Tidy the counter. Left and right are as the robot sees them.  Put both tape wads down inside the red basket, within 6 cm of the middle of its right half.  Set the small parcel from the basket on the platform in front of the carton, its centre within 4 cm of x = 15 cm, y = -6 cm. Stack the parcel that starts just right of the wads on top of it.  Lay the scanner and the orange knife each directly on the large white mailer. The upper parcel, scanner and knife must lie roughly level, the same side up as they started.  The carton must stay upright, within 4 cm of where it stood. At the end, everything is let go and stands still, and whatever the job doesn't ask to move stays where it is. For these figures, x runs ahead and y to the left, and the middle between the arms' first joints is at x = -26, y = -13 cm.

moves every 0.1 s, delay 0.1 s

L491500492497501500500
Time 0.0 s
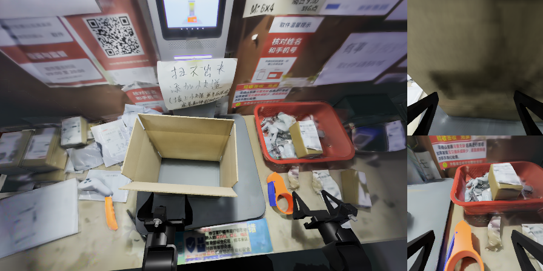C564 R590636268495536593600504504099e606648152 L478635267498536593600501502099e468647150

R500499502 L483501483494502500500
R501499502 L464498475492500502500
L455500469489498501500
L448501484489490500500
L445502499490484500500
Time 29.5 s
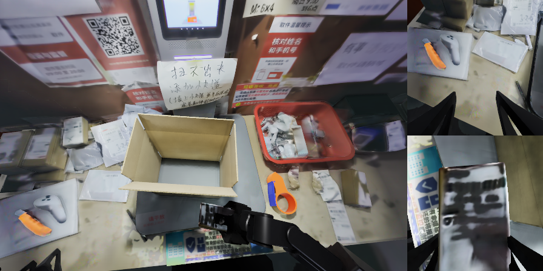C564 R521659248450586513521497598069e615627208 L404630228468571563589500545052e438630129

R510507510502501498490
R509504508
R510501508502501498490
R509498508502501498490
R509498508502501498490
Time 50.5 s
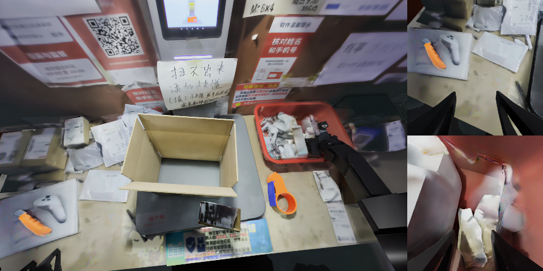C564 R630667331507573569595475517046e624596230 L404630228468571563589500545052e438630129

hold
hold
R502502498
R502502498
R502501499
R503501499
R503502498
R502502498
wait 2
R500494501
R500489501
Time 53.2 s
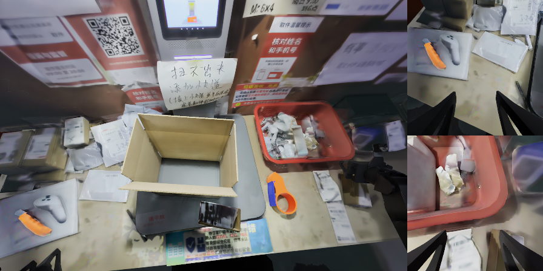C564 R648647293514577562599490490069e656611187 L404630228468571563589500545052e438630129

R530504447501511507508
R528513461500508505508
R525518476501506503505
R515521490500504502500
R511521498499503501500
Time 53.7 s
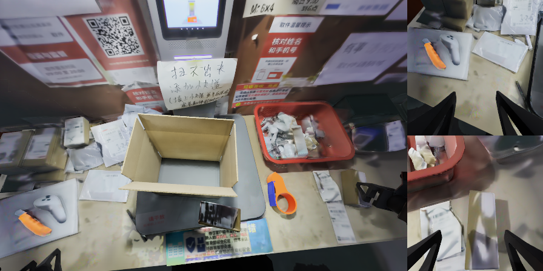C564 R660652274516578561597499476081e661613168 L404630228468571563589500545052e438630129

R506520500
R501518501
R498512500
R498507500
R497504501
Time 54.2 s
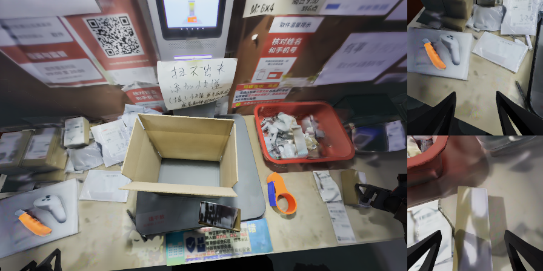C564 R663657274517578560596499473081e660614168 L404630228468571563589500545052e438630129

R497504501
R497504501
R497504501
R498503501
hold
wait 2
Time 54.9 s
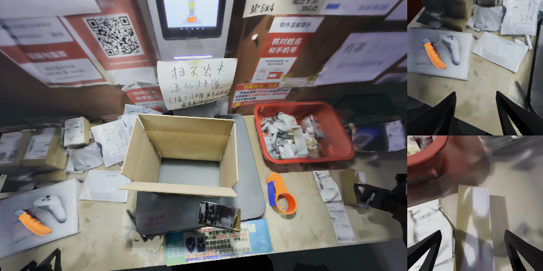C564 R663658274517579559596500473081e659615168 L404630228468571563589500545052e438630129

hold
R501511502
R502522504
R501528501
R502526498
R503517498
R503512499
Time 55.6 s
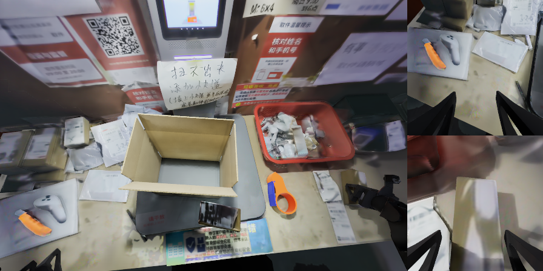C564 R662668275515579560597501474081e657617170 L404630228468571563589500545052e438630129

R502505500
R501502500
hold
hold
hold
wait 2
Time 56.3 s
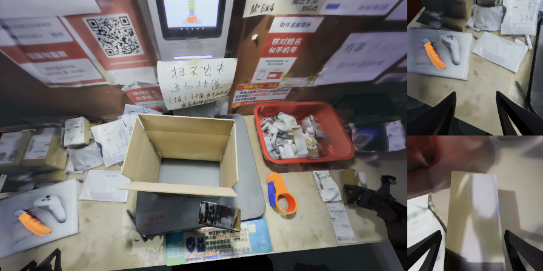C564 R663670275516579559596501473081e656618170 L404630228468571563589500545052e438630129

R501500500500500500460
R501500500500500500460
R501499500500500500460
R500499500500500500460
R500499500500500500460
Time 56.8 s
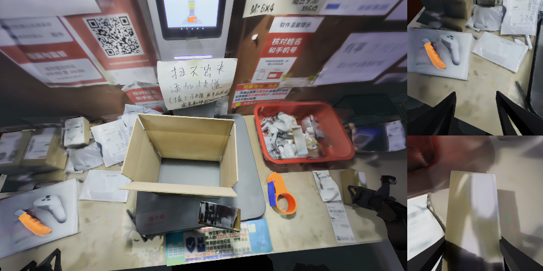C564 R663670275516579559596500474049e656618170 L404630228468571563589500545052e438630129

R500499500500500500460
R500499500500500500460
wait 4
R500487499
R500475497
R493462494501497499490
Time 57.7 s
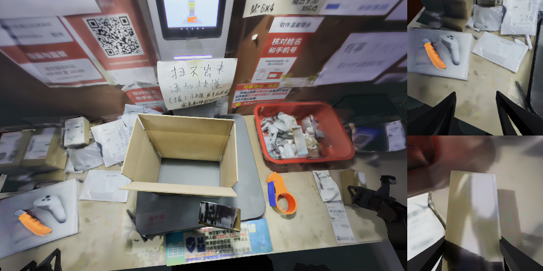C564 R662669275515580558596501474049e657617170 L404630228468571563589500545052e438630129

R493452490502495498490
R477457483503489499490
R459465480503484499490
R444474478501480499490
R437475481501478500490
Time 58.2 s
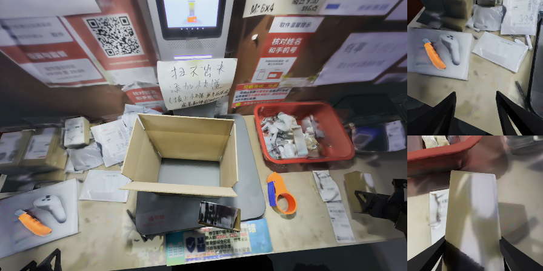C564 R647652267505580560600500493049e662613163 L404630228468571563589500545052e438630129

R435478482502478500490
R433483481501477500490e499502496
R431488480500477499490e496506501
R432488484501479500490
R426490483501477501490
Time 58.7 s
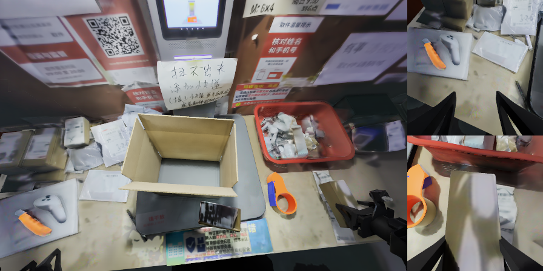C564 R619645258485580558596499526049e662612161 L404630228468571563589500545052e438630129

R427486486502477501490
R429485487502478501490
R429486487502478502490
R428487487501478502490
R429487488502478501490
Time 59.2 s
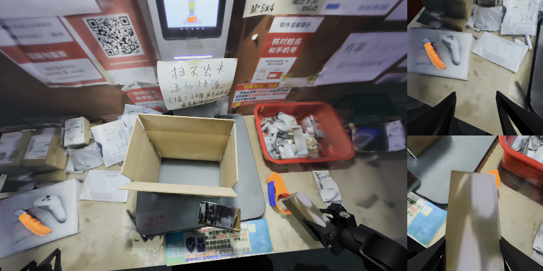C564 R585641250464581547579499561049e655618171 L404630228468571563589500545052e438630129

R429487491502478502490
R429489490501478502490
R429491495501479501490
R430494499500479501490
R433499508500480501490e462494555
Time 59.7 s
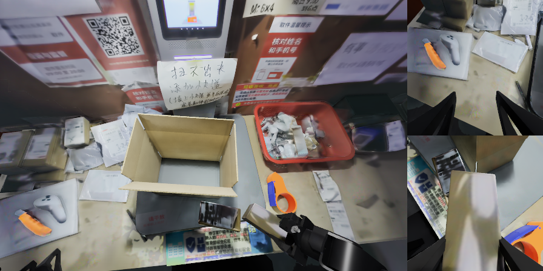C564 R550637244448579531549498587049e639624191 L404630228468571563589500545052e438630129

R435502514499480500490e462486557
R448506516499483498490
R454508516498487500490
R472518509498492500490
R486524507498497500490
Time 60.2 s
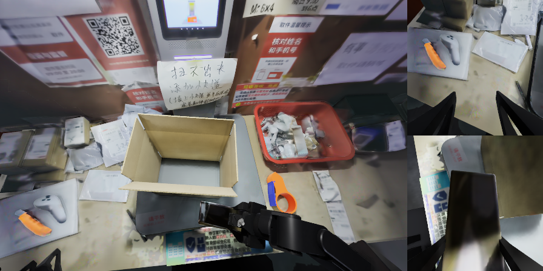C564 R523638249441579515520497598049e622621212 L404630228468571563589500545052e438630129

R497524502e498499501
R498521500e500501499
R500515499
R502512500
R502508499
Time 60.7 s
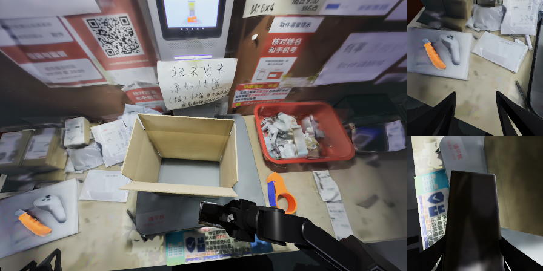C564 R520645251440579513518498598049e619621214 L404630228468571563589500545052e438630129

R502505499
R501504498
R501504498
R501504498499500499521
R501504498499500499521
R501504498499501500519
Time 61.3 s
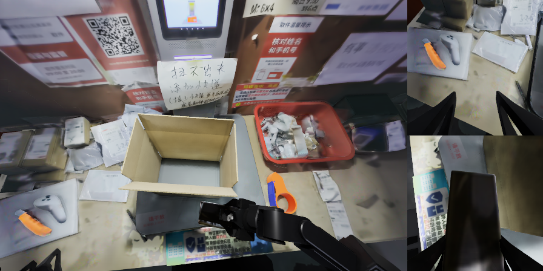C564 R520646251440579513518498598058e619621214 L404630228468571563589500545052e438630129

R501503498
R501503498
hold
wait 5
R502489500
R505478499
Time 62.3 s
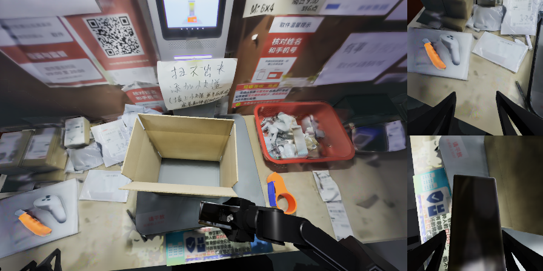C564 R520647250441580512518498598068e620621213 L404630228468571563589500545052e438630129

R506465498
R510458500502500502500
R522463501504505502500
R530472497504508503500
R545483490503513503500e545493474
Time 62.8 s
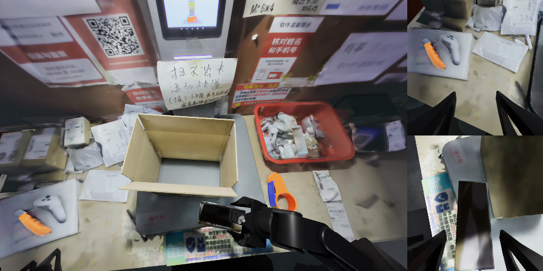C564 R526634249441579516523498597069e625619212 L404630228468571563589500545052e438630129

R555492484502518504500e552496460
R562494479503518503500
R561491480503519505500
R559489481503519505500
R560490483503520503500
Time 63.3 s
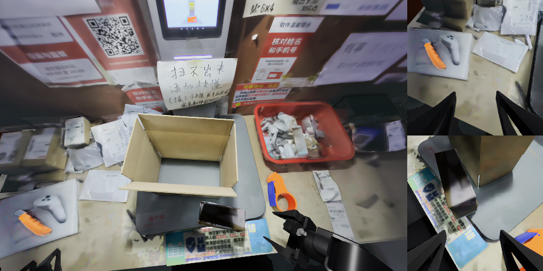C564 R554631244445575537556500583069e647617192 L404630228468571563589500545052e438630129

R548491484503516503500
R538492486503512502500
R525493492502507501500
R517494494501504500500
R508495498
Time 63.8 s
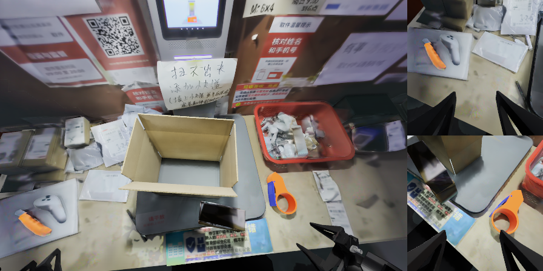C564 R575629239453571552574500567069e661611172 L404630228468571563589500545052e438630129

R503497498
R500497499
R501497499
R500497499
R501497500
R501498500
hold
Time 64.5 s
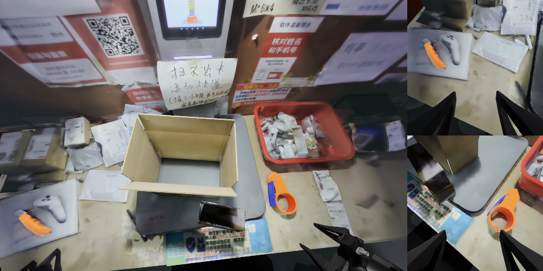C564 R576628239453571553575500566069e662610171 L404630228468571563589500545052e438630129

hold
hold
hold
hold
hold
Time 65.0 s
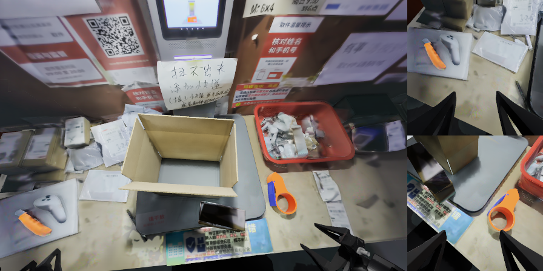C564 R576628238453571553575500566069e662610171 L404630228468571563589500545052e438630129

hold
hold
hold
hold
hold
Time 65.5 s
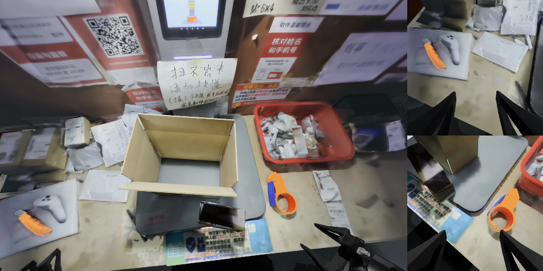C564 R576628238453571553575500566069e662610171 L404630228468571563589500545052e438630129

hold
hold
hold
hold
hold
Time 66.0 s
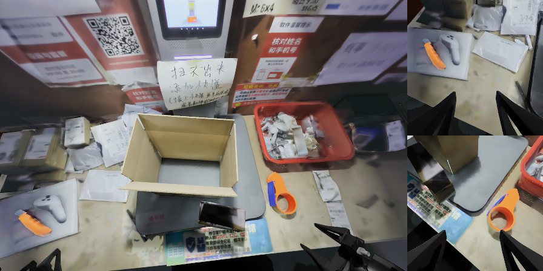C564 R576628238453571553575500566069e662610171 L404630228468571563589500545052e438630129

done
